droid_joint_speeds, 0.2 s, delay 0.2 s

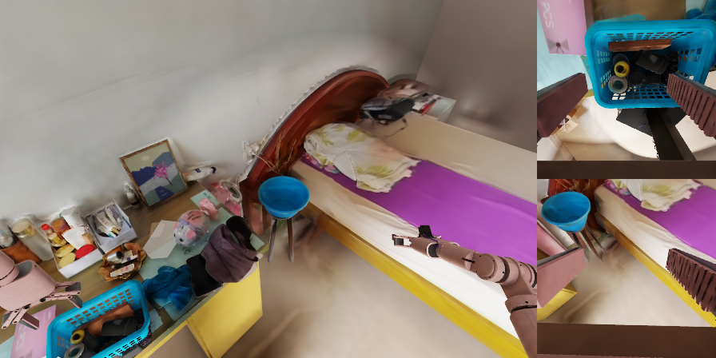R joints -101 83 116 -96 31 45 -15, 577 -459 143, 73 0 -68, 0 -100 0, 81. L joints -70 -46 99 -141 -43 97 -85, 309 511 221, 0 0 -100, 52 -86 0, 81. Torso joints 270. Base. Camera 58 -1 869, 75 0 -66, -1 -100 -1

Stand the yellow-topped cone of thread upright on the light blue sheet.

[0.00, 0.00, 0.00, 0.00, 0.00, 0.00, 0.00, 0.00, 0.21, -0.25, 0.27, 0.26, 0.53, -0.35, 0.14, 0.32, 0.000, 0.000, 0.000, 0.00]
